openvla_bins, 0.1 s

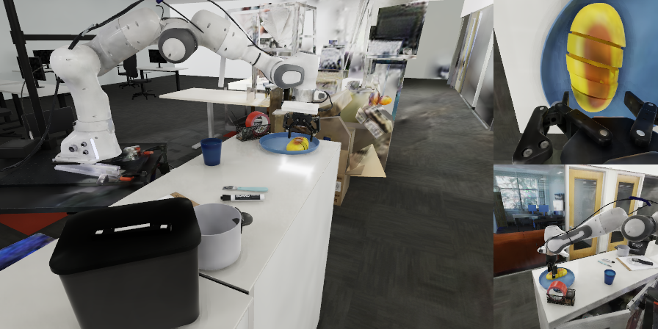R 223 -102 1252, 0 89 45, -92 -18 36, 84. Camera 409, 0 -92 -38

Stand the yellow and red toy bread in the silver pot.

128 129 129 128 129 128 255
